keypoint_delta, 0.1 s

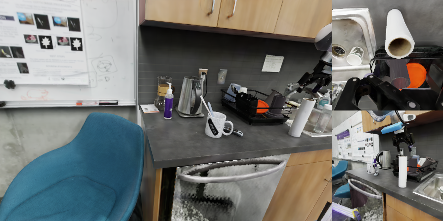R 724 175 789, -4 95 30, -99 0 -14, 88. Camera 408, 3 38 93, 100 -7 0

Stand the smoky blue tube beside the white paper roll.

R486501550496503491505502492
